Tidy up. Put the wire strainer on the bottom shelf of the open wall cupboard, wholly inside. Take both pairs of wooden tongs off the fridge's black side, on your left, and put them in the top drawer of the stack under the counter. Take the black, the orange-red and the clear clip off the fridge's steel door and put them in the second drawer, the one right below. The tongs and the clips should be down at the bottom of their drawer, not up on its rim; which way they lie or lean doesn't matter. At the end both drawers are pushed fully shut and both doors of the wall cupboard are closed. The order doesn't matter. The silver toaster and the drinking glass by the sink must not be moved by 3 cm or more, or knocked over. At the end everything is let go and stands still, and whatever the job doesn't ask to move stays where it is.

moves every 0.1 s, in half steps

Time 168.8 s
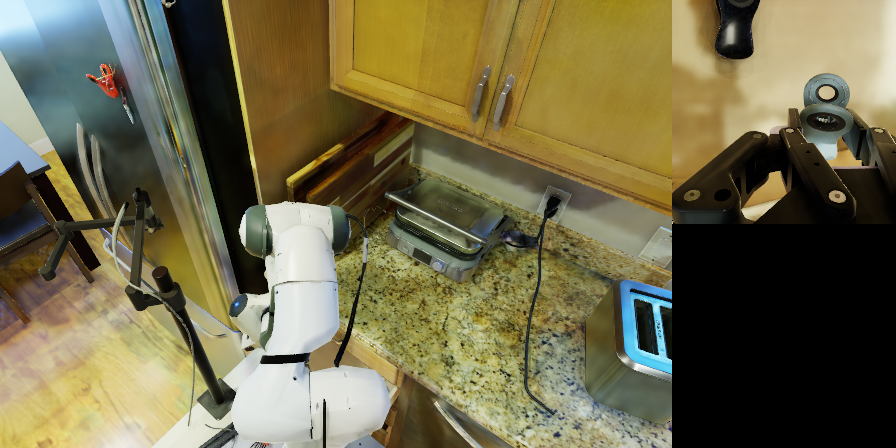C544 R467819415541591499568469434032e477651401

R521560517502494507490
R518556519502494507490
R516552518502494507490
R506538520502496507490
R495524521503498505490
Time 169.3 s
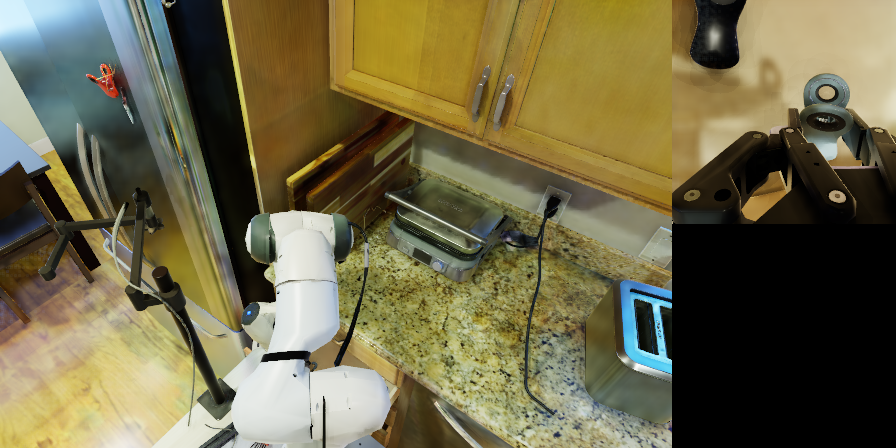C544 R473828415540592499570469435032e479658403

R489512522503498505490
R486506523503498505490
R487504521503498505514
R487502520503498505513
R488502516503498505513
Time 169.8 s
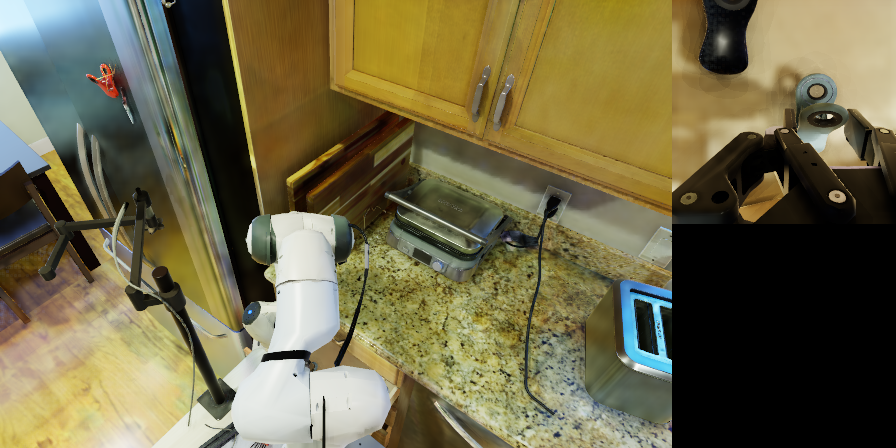C544 R472829417539592500570470435041e479659403

R492504508501498502507
R495504503
R498502500
hold
hold
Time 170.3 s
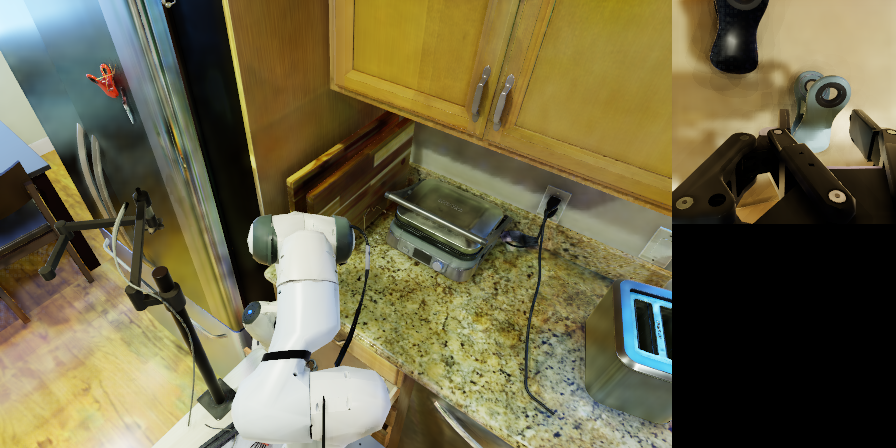C544 R471829417538593501571471436045e479660403

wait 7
R491478502
R483458504
R458438504503508497500
R442420502504514493500
R422414498507522487500
